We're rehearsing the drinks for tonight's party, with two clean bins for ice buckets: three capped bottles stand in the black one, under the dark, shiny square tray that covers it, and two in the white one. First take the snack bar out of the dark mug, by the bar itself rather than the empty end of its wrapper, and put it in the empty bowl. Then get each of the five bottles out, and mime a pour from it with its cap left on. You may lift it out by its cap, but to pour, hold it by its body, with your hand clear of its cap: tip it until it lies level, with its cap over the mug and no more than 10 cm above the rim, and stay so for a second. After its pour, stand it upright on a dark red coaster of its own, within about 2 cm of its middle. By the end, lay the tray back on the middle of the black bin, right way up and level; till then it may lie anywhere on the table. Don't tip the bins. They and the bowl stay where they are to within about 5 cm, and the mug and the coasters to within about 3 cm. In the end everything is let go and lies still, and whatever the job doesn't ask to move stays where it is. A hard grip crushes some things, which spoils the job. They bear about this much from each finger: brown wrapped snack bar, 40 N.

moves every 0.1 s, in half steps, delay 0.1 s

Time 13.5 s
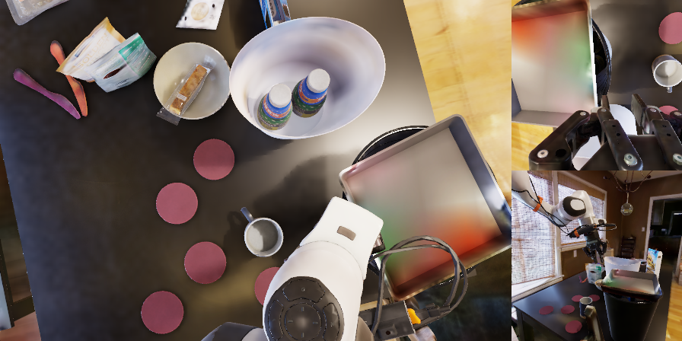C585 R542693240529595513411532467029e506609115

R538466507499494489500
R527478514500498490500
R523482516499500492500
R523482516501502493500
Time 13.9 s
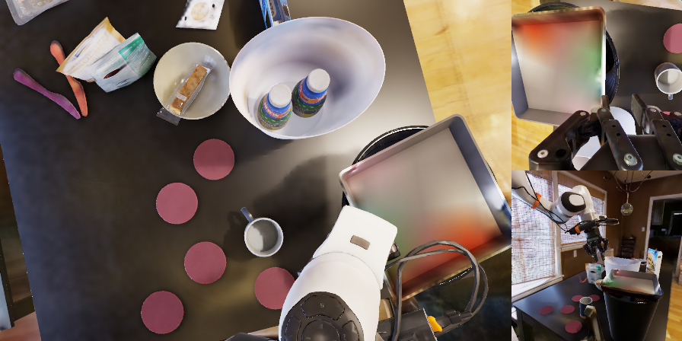C585 R544691238530595513413532464029e506609113

R523482516501502493500
R520484516501502493500
R516490512
R510498510
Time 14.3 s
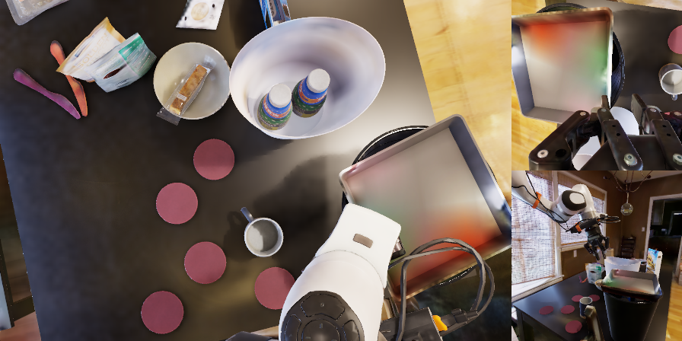C585 R546689240532594514414535464029e506609113

R505502506
hold
hold
hold
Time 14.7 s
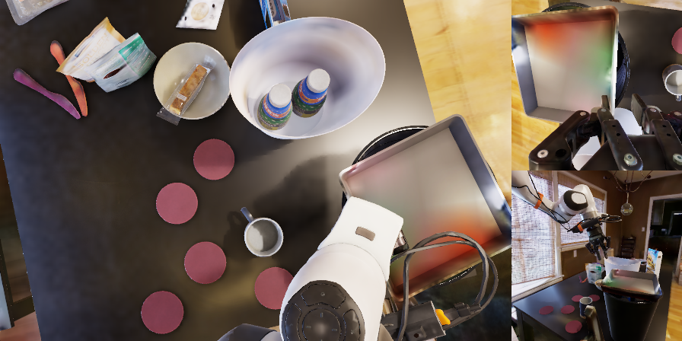C585 R547689241533593513414535464029e506609115

hold
hold
hold
hold
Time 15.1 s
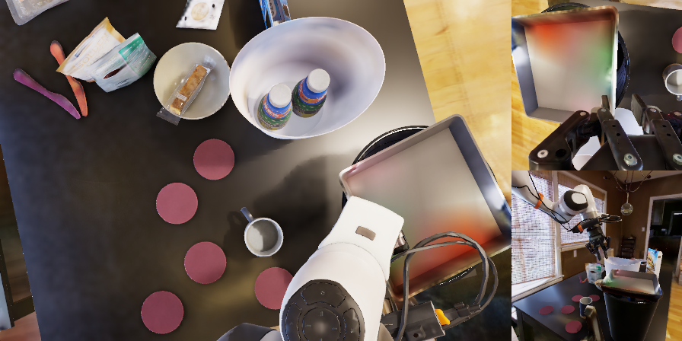C585 R547689241533593513414536465029e506609115

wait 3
R506518499500498500500
R512536501500496500500
R526578505502492501500
R537616514502488501500
R542630518502486501500
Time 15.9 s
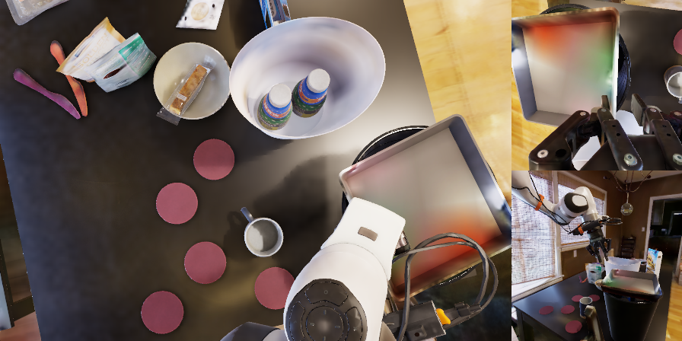C585 R550695241533593513414536464029e506609118

R541630519500488500500
R531600519500490500500
R524574518503492500500
R513544515503492500500
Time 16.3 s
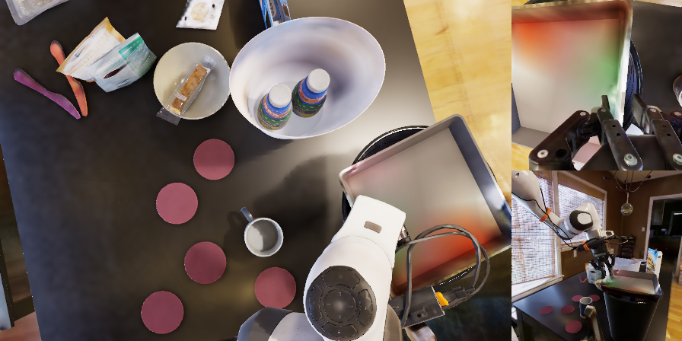C585 R555711242533594513415535462029e507609124

R509524512503492500500
R504512508503494500500
R504508505504494501500
R504508505504494501470
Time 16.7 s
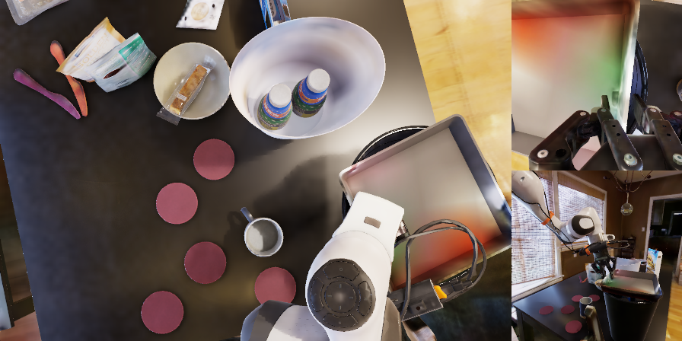C585 R555714243533594513415535461029e507609127

R504508505504494501470
R502508501502496501474
R500506500502496501484
R500504500500498500494
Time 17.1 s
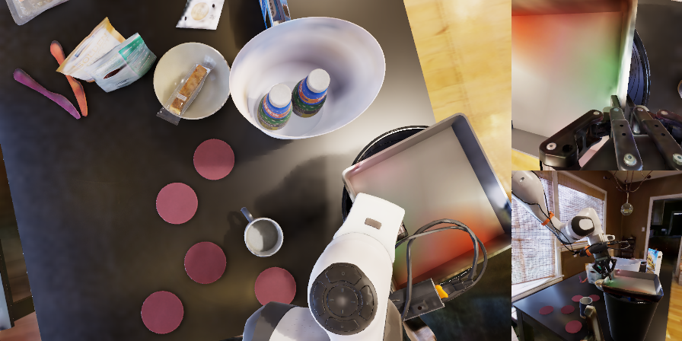C585 R556714243533593515416536460006e507609127

R500502500500498500494
R500502500500500500494
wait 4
R500494500
R500486500
R488464496
R477444490
R443426479
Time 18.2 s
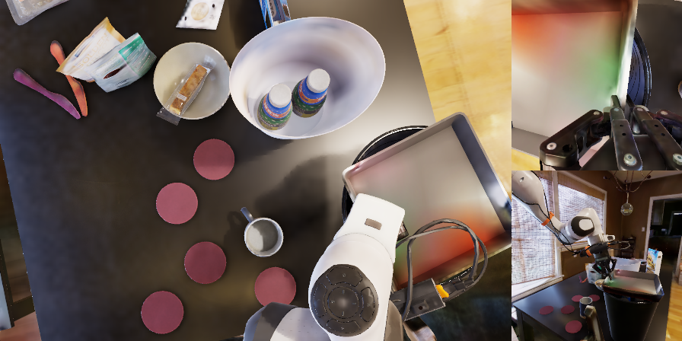C585 R556713244533593516416536459006e507609125

R413412465
R371420450
R341434437
R323456428499506502494
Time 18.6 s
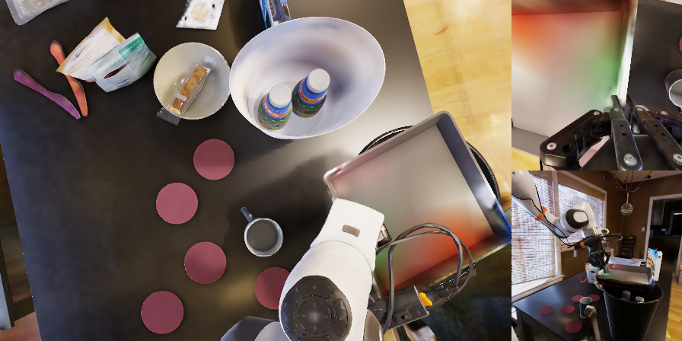C585 R544706241532593516417536458006e506609119

R317470426500506500494
R318482431502508501494
R317490439500508503494
R318496447499510502494
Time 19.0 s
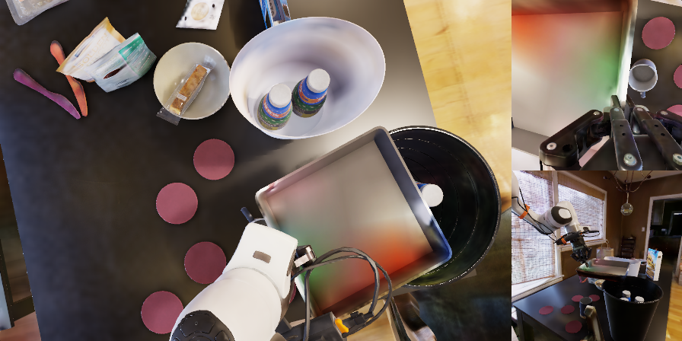C585 R514704233532593517417536457006e504610108

R319502455499510502494
R321510467499510502494
R322520475497508500494
R326534486496510499494
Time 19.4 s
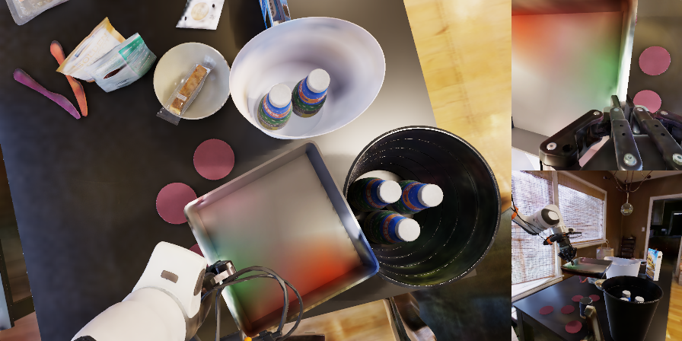C585 R487708229531593518417536458006e501610109

R326542499496510499494
R323548512496510499494
R319554521497510500494
R318562528497510500494
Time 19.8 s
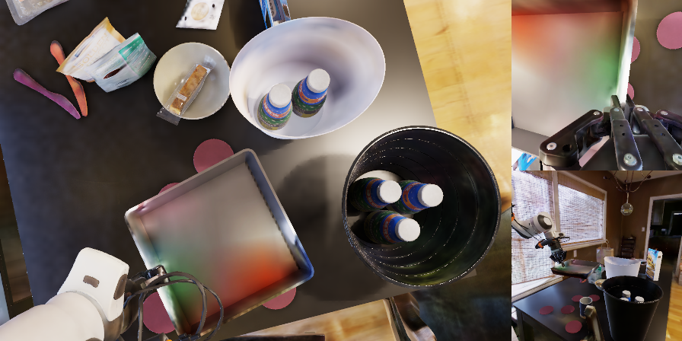C585 R463716227532593517417537459006e495609120

R319568531497508500494
R325576536497508500494
R330582542498508499494
R335590549500508497494
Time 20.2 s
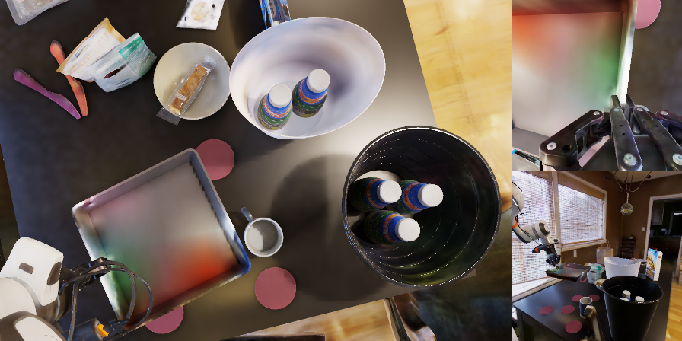C585 R438729229531594515416534459006e486612138

R338596551501508498494
R343604552502508497494
R347608550502508497494
R357620546502508497494
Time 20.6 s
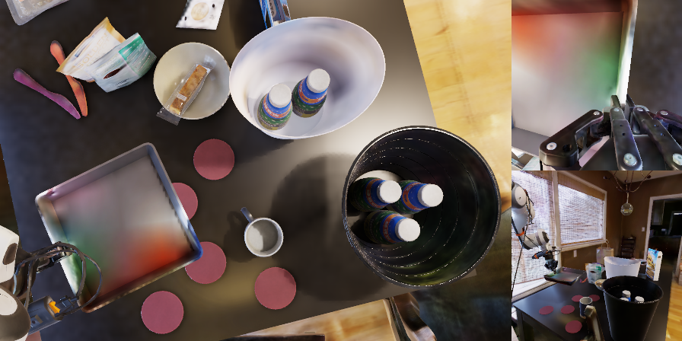C585 R418746234531594514415534459006e475621157

R368628542502508497494
R395632537502508497494
R415634535504506495494
R441614530505506496494
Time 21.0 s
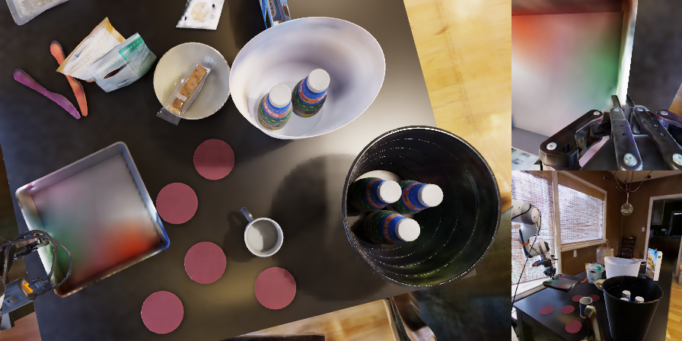C585 R403767237531594512415533459006e463635171

R458594528505506496494
R472558523508506496494
R478530521508506496494
R479508517508506496494
